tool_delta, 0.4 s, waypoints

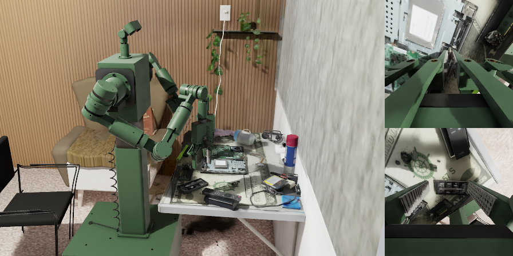R 44 741 1525, 0 100 0, -78 0 -63, 79. L 74 810 1819, 3 100 -10, -96 0 -30, 9. Camera 874, 0 34 94, 100 0 0

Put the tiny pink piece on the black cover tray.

R500500500500500500501 L569594510497501539495
